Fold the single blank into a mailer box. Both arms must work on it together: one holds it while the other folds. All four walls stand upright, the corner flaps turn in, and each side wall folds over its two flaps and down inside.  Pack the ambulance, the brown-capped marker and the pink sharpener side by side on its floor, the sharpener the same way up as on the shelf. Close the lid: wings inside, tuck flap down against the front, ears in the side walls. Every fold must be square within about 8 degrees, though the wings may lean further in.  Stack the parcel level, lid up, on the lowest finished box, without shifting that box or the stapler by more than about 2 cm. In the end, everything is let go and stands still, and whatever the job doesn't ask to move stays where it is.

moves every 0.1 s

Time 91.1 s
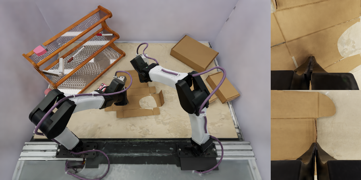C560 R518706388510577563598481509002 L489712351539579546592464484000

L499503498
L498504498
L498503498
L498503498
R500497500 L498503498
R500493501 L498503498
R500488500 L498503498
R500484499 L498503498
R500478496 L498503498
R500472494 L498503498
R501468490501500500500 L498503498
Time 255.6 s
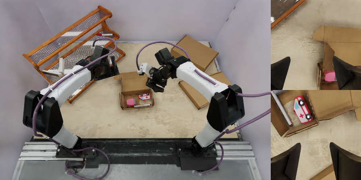C560 R527686361458589516522493597059 L462682380507580560596478518086

R481515483503483492495 L505490520503508493500
R482516485502484492500 L511490511504507495500
R490515491501489493500 L512489509505506496500
R493515493501490494500 L510489510505505497500
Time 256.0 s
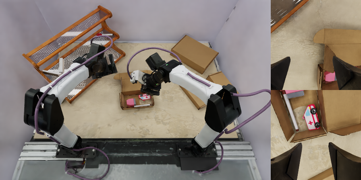C560 R520688356460591512506490599055 L462682381511580559596476515086

R494513495501491494500 L509489511505504497500
R493511494501491495500 L508490511505504498500
R492512493501492495500 L506493508504502498500
R493511494501493496500 L503497504
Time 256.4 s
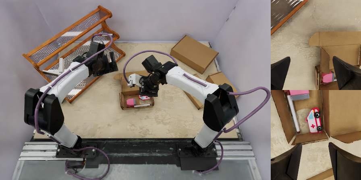C560 R517690355462592511499488599055 L464679384515577562596473511086

R494509496501493496500
R495510496500494496500
R496511496500494496500 L499502499
R497509497500495496500 L499502499
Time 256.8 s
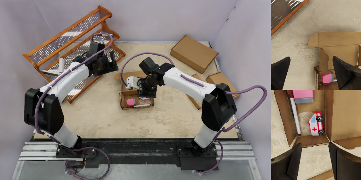C560 R515692354463592509494487599055 L464679384515577562595472511086

R499506498500496497500 L499502499
R500505499500498498500 L499502499
R501504500 L499502499
R501504500 L499502499
R501504500 L499502499
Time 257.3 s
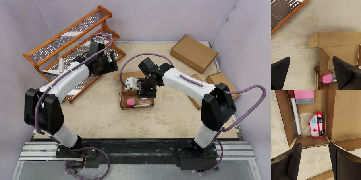C560 R515692353464593509492487599055 L464679384515577562595472511086

R501504500 L499502499
R501503499 L499502499
R500502499 L499502499
L499502499
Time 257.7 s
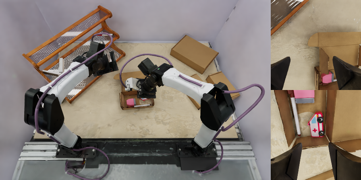C560 R515693353465593509491487599055 L464679384515577562596472511086

L499502499
hold
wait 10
R499512502503501494500
R498524505506502488500
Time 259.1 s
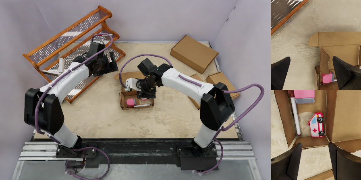C560 R515694353467594510490486599055 L464679384515577562596473511086

R498532506506502488500
R501535507505503491500
R505531508504504495500
R505526510504504499500
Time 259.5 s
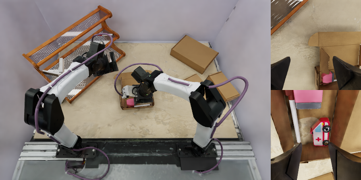C560 R514705353477597512487485598055 L464679384515577562596473511086

R502516510504504501500
R501509508503504501500
R500507508502504501500
R500510507502503501500
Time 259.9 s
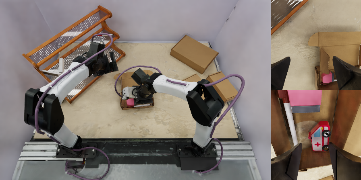C560 R514708354476596514487483598055 L464679384515577562596473511086

R502515505501503501500
R503517504500503501500
R503512504500503501500
R502507505501503501500
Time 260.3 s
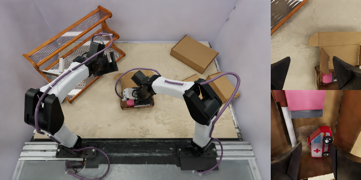C560 R514712354477596514487483598055 L464679384515577562596473511086

R502503504501503501482
R502503505501503501482
R502503505501503501486
R503503503500503500500
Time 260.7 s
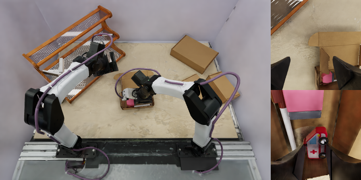C560 R514712354476596515488482598041 L464679384515577562596473511086

R503503503
R503503502
R503502501499502500482
R503502500
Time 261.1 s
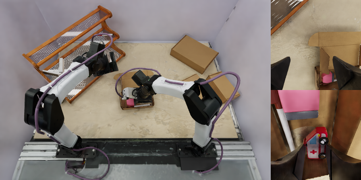C560 R514712355475596516490482598040 L464679384515577562596473511086

R503502500
R503502499
R503502499
R503502499
R503502499
R502502499
R502502499
R501501498
R500499497
R497499496497500499490
R494499494496500498490
R490499493494500498490
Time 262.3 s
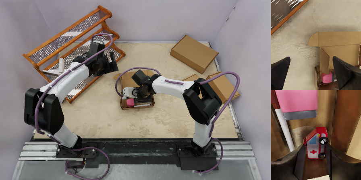C560 R514712355476596515491483598040 L464679384515577562596473511086

R488500492493499498490
R488501492494499499490
R489503491495498500490
R491503491496498501490
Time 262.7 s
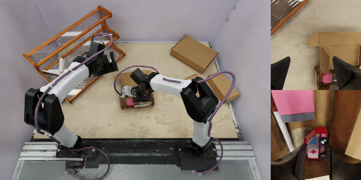C560 R513712356478597512493486599040 L464679384515577562596473511086

R491503492496498501490
R491503492496498501514
R491503491496497501513
R490503491496497501512
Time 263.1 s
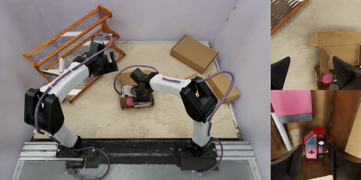C560 R513712356478597513493485599051 L464679384515577562596473511086

R491502489496497501500
R492502489496497501500
R492502489496497501500
R492502489496497501500
R492502489496497501500
R492502489496497501500
R492502489496497501500
R492502489496497501500
R492493488496497501500
R492484487496497501500
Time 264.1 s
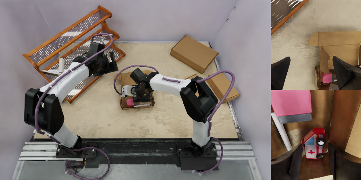C560 R513712356478597513493485599051 L464679384515577562596473511086

R493475486496497501500
R492467486496497502500
R489467490498497503500
R487470492500497505500
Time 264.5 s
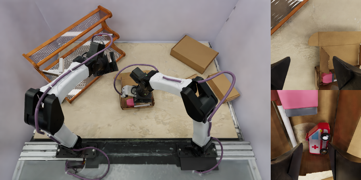C560 R515710354482598509493490599052 L464679384515577562596473511086

R490468486498497505500
R493464480496497506500
R495459475494497506495
R496455472494497507495
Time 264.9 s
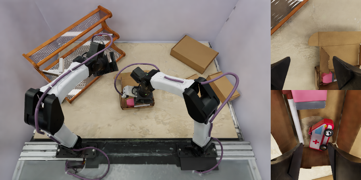C560 R516707351482598504493495600049 L464679384515577562596473511086

R497455471493498507493
R498456470493498506500
R496463476494498506500
R494470483497498505500
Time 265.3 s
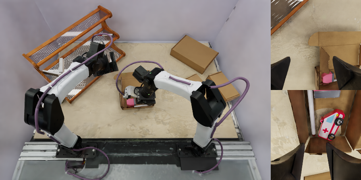C560 R519702345481598498493501600045 L464679384515577562596473511086

R491474489498497506500
R489476492500497506500
R488476494501497506500
R488476494501497506500
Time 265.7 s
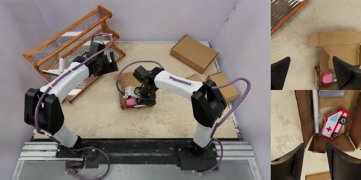C560 R519700344481598496493503600045 L464679384515577562596473511086

R489478496502498506500
R492484496501498504500
R497494497
R500502498
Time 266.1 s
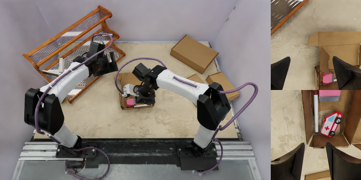C560 R516694343476597497491500600045 L464679384515577562596473511086

R501505499
R501505500
R501505500
R501505500
R501505500
R501505500
R501504500
R501504500
R501504500
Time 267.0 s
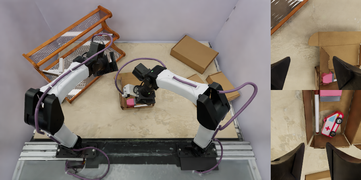C560 R516695343476597497491501600045 L464679384515577562596473511086

R501503501
hold
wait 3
R491501498
R482503496
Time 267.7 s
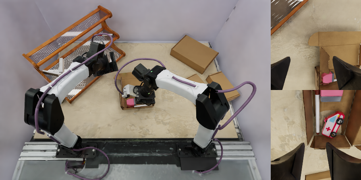C560 R515696342477597496490502600045 L464679384515577562596473511086

R473503495501501500500
R468501497
R475496503503503502500
R485493506503504503500
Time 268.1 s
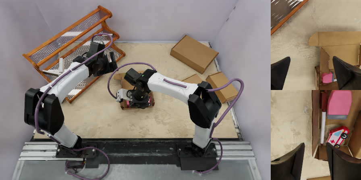C560 R508698339478597494488504599045 L464679384515577562596473511086

R493503507503504502500
R495513507503503502500
R496522507503502501500
R499531505
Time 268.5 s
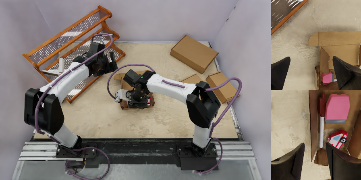C560 R507702339477597495490503599045 L464679384515577562596473511086

R499528505
R498523506502502501500
R497517507503502502500
R497515507503502502500
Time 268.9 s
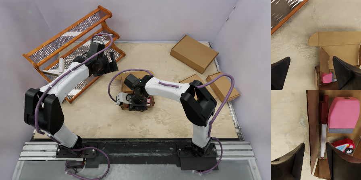C560 R507710339477597495490503599045 L464679384515577562596473511086

R498510505503502501500
R499506505
R499502505501502501491
R500500506501502500491
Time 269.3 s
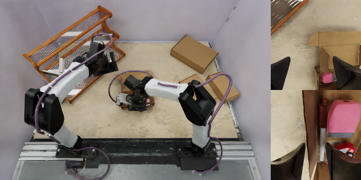C560 R507712340476597495490502599039 L464679384515577562596473511086

R500501505500502500484
R500500504499501500490
R500499505498501500481
R500497506496501500487
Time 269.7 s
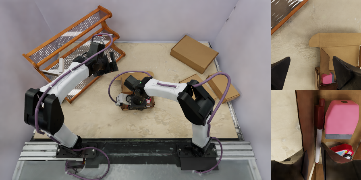C560 R507713340477597495490503599019 L464679384515577562596473511086

R499496505496501500484
R500496503496501500492
R500496502498501501494
R500496502498501501494
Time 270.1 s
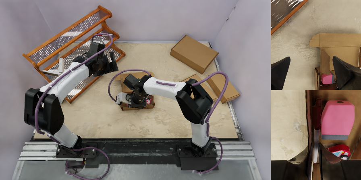C560 R507713340478597493491505599013 L464679384515577562596473511086

R500496502498501501494
R500496502
R500497501
R499498500
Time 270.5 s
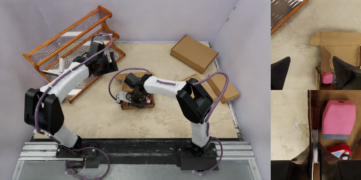C560 R507712341477597492492507599010 L464679384515577562596473511086

hold
R499499500501499500521
R499499500501499500521
R499499500501499500517
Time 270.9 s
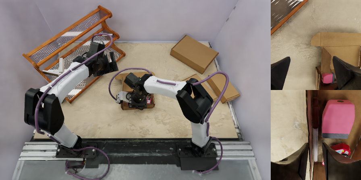C560 R507712341477597491492507599030 L464679384515577562596473511086

hold
hold
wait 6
R500489501
R501478501502500500500
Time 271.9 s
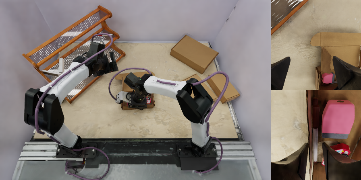C560 R507711341477597491492507599030 L464679384515577562596473511086

R501468501
R503462500503500501500
R506460501504501500500
R509460503504501500500
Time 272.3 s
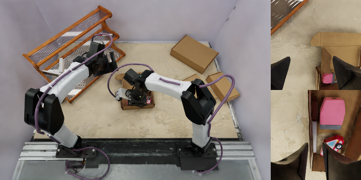C560 R506703342476597493492505600030 L464679384515577562596473511086

R514470508504501497511
R517480512503500496511
R519489513503500494508
R517493511502501495500
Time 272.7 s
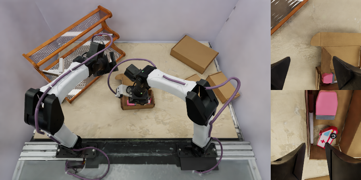C560 R508698344477597495491503600041 L464679384515577562596473511086

R515495511502501496510
R512497509502500496510
R512497509502500496507
R512498510502500496500
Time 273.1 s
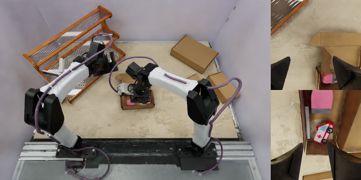C560 R510696346479598496491502600050 L464679384515577562596473511086

R512499511501501496500
R513500511501501496500
R511501509500501496500
R510504505500501496500
